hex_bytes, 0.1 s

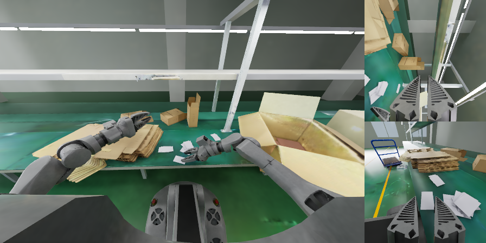R 18 554 481, -77 59 24, 30 1 95, 58. L -197 282 540, 54 0 84, 0 -100 0, 23. Base. Head 0 30. Camera 609, 0 51 86, 100 0 0

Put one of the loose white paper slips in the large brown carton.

7F680581480080080080F800800800800800800CBA800800800800800
